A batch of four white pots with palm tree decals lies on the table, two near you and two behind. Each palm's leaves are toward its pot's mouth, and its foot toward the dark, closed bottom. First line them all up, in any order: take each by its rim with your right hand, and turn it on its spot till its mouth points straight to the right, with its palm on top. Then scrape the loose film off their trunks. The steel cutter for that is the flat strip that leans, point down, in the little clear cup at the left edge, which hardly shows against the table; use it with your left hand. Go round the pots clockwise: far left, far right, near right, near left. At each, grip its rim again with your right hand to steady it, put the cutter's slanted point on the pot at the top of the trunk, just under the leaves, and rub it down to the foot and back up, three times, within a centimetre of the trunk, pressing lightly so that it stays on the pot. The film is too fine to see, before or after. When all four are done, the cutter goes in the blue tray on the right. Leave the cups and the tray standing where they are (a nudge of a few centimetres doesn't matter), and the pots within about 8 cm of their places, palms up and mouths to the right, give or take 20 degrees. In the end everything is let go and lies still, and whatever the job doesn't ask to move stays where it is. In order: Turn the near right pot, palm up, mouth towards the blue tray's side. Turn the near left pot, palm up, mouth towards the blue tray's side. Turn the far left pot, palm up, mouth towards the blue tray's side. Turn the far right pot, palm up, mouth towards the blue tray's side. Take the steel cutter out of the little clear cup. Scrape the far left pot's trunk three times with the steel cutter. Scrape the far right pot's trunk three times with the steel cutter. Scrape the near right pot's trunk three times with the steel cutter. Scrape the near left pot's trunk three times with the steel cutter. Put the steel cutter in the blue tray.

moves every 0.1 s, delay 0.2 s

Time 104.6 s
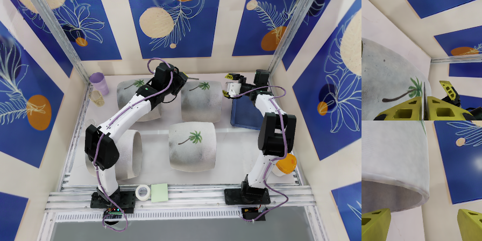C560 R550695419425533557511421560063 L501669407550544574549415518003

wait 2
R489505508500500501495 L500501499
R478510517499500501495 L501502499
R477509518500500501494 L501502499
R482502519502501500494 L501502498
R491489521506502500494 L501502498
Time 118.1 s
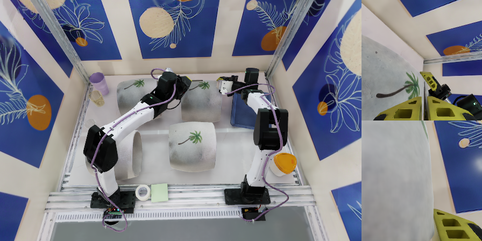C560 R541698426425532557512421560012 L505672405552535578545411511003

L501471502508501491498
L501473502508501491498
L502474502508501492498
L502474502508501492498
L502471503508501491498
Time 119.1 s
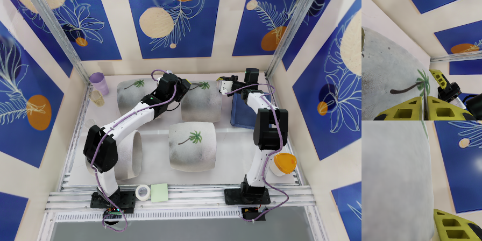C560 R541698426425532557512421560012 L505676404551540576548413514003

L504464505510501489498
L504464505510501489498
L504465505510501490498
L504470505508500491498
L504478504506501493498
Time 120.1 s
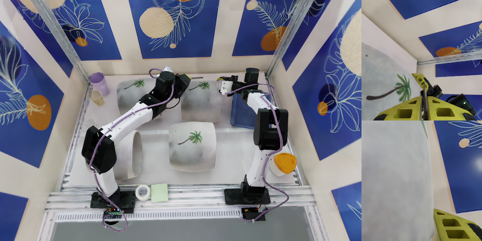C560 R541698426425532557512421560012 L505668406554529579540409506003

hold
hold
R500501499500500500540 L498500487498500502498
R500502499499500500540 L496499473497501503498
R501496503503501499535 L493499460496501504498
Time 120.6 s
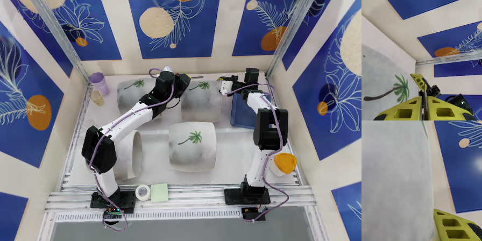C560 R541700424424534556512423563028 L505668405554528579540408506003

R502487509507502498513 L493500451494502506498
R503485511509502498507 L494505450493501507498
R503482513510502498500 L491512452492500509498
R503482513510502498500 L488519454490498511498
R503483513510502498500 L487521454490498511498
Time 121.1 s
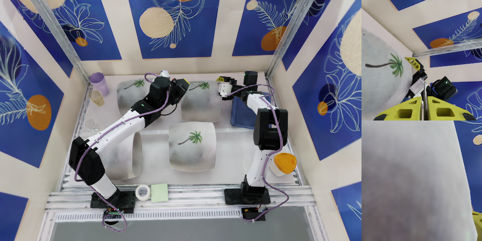C560 R541703422423537552512428568063 L504661388558529576540408504003

R503483513510502498500 L489521468492497510498
R503483513510502498500 L487521468492497510498
R503483512509502498500 L486521467492497511498
R502485510508501499500 L485522458491498512498
R501489507506501499500 L487519468493498510498
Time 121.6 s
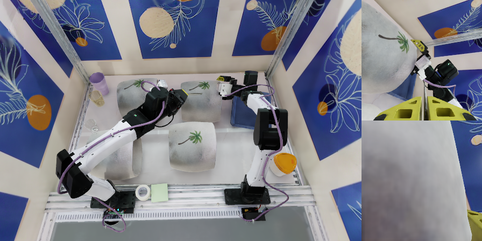C560 R541702423424535554512426566063 L501660374558535574544411508003

R508491495503500499500 L485519468493498510498
R515491485501499500500 L483522466493497511498
R521488476 L483525457492498512498
R517491476 L486522468493498511498
R520496469497497501500 L483521470494497511498
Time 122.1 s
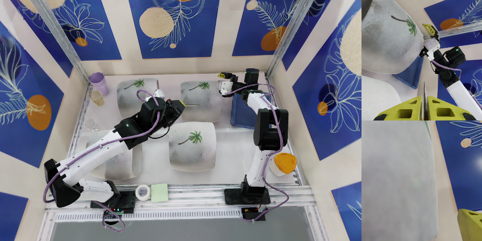C560 R543697424425532558512421560063 L499660358559540570547413511003

R520501464496496501500 L482523469493497512498
R525504457495495502500 L481524459493498513498
R518504465495496502500 L483521469494498512498
R514503460499494502500 L481526476495496512498
R510506453502493502500 L482533480495495512498
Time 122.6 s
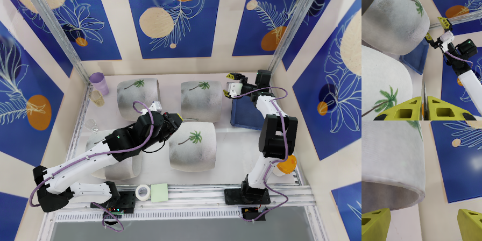C560 R553691417426531560512419557063 L496659344561545566550414512003

R510508450503493502500 L483536479495496513498
R509505449504494503500 L486529485496497511498
R505503449504493503500 L487521495498496510498
R501504449503493504500 L488518500499495509498
R495503448503492504500 L490518500499496509498
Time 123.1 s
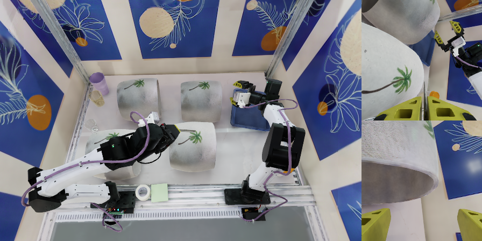C560 R558692402424528559511417554063 L494663337559549564553416516003

R491505446502492504500 L491518500499497509498
R488505449502493504500 L491518500499497509498
R485506449501493505500 L492516499499498508498
R483507449500493506500 L495511500499498506498
R483508452500493506500 L497507500500499504498
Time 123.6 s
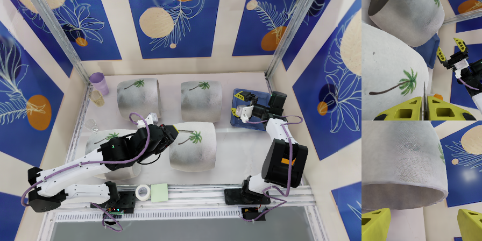C560 R556691385421523556509413549063 L492666337555552566556419517003

R482506452501493505500 L500504501
R481506452502493505500 L501502501
R480506452502493505500 L502502500
R480507451501492506500 L502502500
R482507454500493506500 L502502500
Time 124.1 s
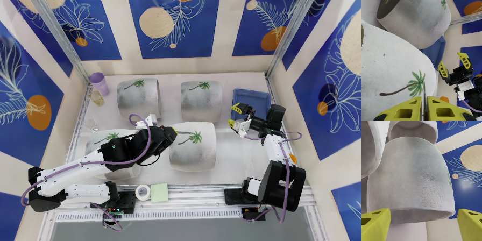C560 R550691369417518553508411544063 L491667337553553566558421518003

R483509457498493506500 L502502500
R485509463497494506500 L502501500
R484511471495494505500
R484513477494494505500
R484513482494495505500
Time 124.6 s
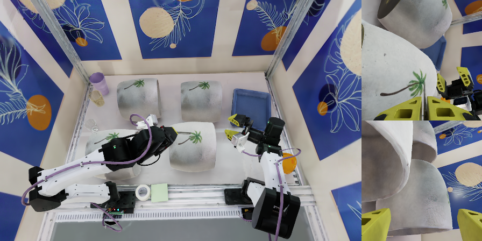C560 R545690356415513551508407537063 L491668337552554566559421518003

R487513485494496505500
R491512488494498504500
R493511494494499503500
R493512497494500502500
R492514500493500502500
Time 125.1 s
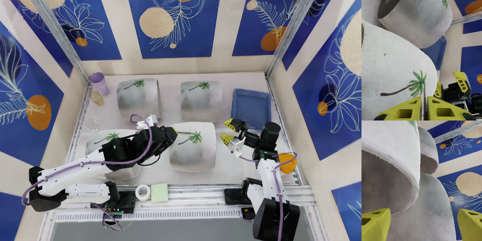C560 R540689352412511546508407537063 L491668337552554566559421518003

R492516501493501502500
R495516501493502502500
R499516500493502502500
R501515500493502502500
R501516499492501501500
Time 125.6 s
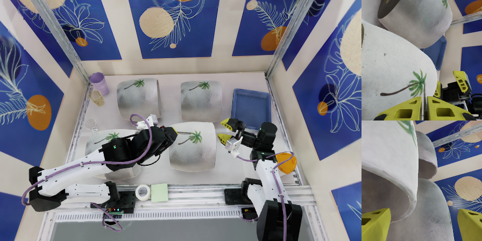C560 R537689352411509546508407535063 L491668337552554566559421518003

R501517498492501501500
R501517498492501501500
R501516498492501501500
R501512498494501501500
R501507499496501501500
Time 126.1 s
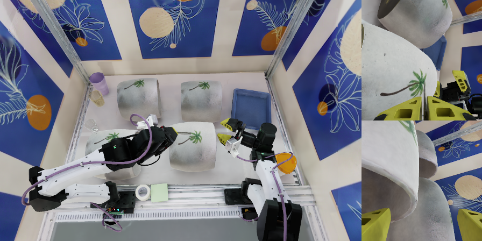C560 R537691352412510546509408538063 L491668337552554566559421518003

R500504499
hold
hold
hold
R487501507500500500495 L500500500
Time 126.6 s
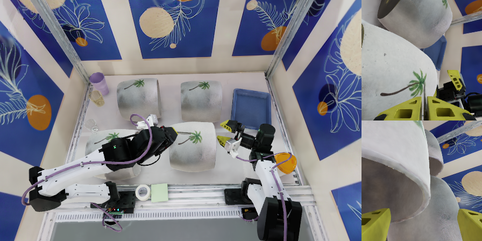C560 R537693352412512546510410542063 L491668337552554566559421518003

R475502513501500500495 L500500500
R474500515502500500494
R482497517504503500494 L500501500
R489492517507504500494 L500502500
R493488513509503500494 L500502500
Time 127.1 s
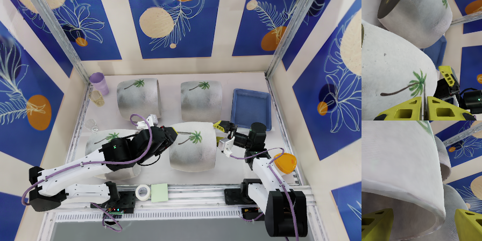C560 R529697354411515542509413549055 L491668337552554566559421518003

R496489509508502500494 L500503500
R499488507507502500494 L500502500
R499488504507501501494 L500502500
R498488503507500501494 L500502500
R498489503507500501494 L500502500
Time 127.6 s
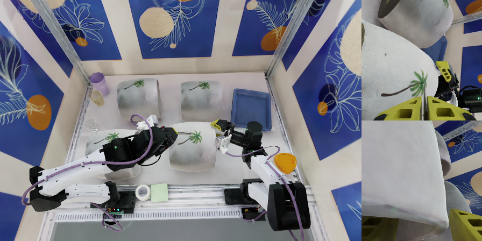C560 R528697356412515545510412547045 L491669337552554566559421518003

R498492502505500500494 L499502500
R499495501503500500494 L499502500
R500497501502500500494 L501507496
R500497501501500500494 L502510494501500497498
R500498500501500500494 L502508494501500497498
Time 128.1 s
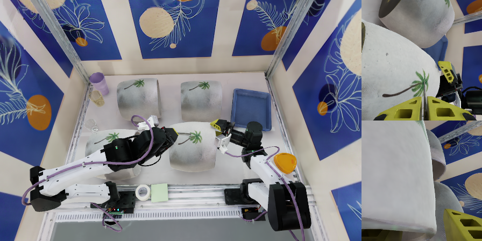C560 R527695357412512546510410542034 L492671337552555566559422518003

R500499500500500500494 L499504497502498495498
R500499500500500500494 L497499500502497494498
R500499500500500500494 L496501500502497494498
R500499500500500500494 L495502500501497496498
R500500500500500500494 L495504501501497496498
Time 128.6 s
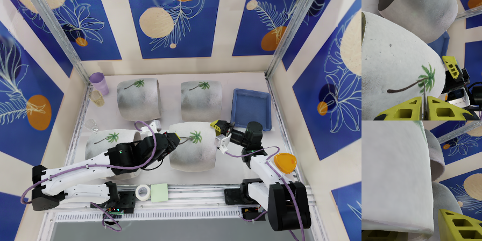C560 R527694357412511546510410542024 L493675335554553565559420516003

R500500500500500500494 L495506501501497497498
R500500500500500500494 L494505501500497497498
R500500500500500500494 L494505500
R500499500500500500494 L494506500
R500500500500500500495 L493505500
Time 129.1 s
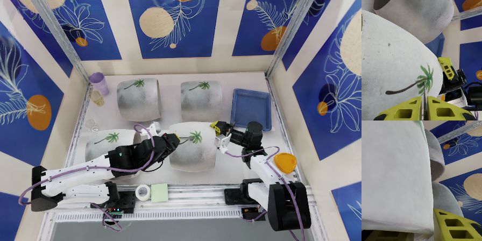C560 R527694357412511546510410542013 L494676335556549567555418514003

R500500500500500500495 L493505500
R500500500500499500495 L493505500
R500500500500500500495 L493505500
R500500500500500500495 L493505500
R500500500500499500507 L493505500
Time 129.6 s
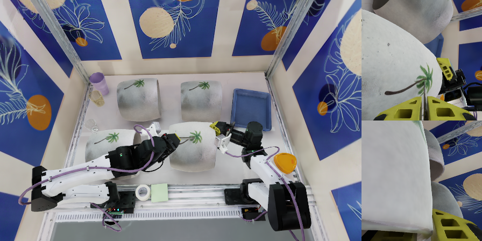C560 R527694357412511546510410541010 L494676335556549567554417514003

L494505500
L495504500
L496504500
L496504500
L497504500
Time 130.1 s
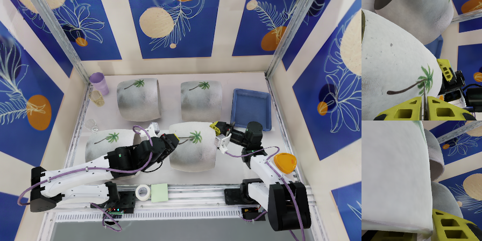C560 R527694357412511546510410541010 L493676335556548567553417516003

L497504500
L498504500
L498504500
L498504500
L498504499
L499504499
L499503499
L499502500
L499502500
L499502500
L500502499
L500502499
L500502499
L499502500
L495504497
L491506494500502502498
L484507491500502500498
L480509488500503499498
